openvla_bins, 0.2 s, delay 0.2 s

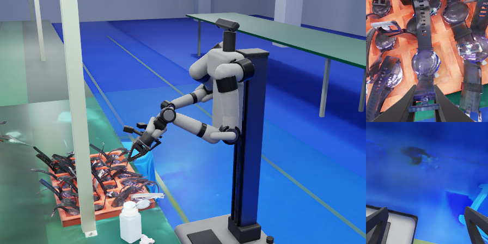R -202 132 2318, -47 88 -2, -54 -27 80, 89. L -225 155 1814, -66 75 2, -12 -13 98, 19. Base. Camera 834, 0 -94 -34

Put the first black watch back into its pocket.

128 128 128 128 128 128 253 127 128 128 128 128 129 108 128 128 128
